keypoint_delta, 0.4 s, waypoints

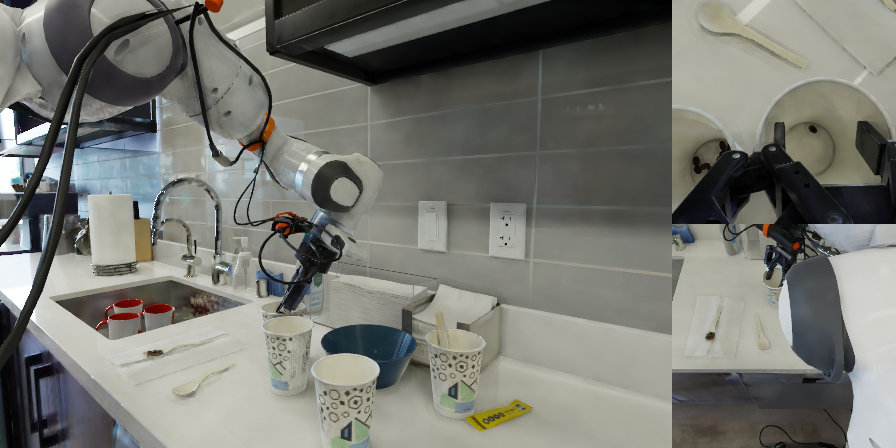R -111 251 753, -52 86 -5, -5 2 100, 52. Camera 350, 0 9 100, 100 1 0

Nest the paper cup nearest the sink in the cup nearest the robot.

R493452500505503498504501507
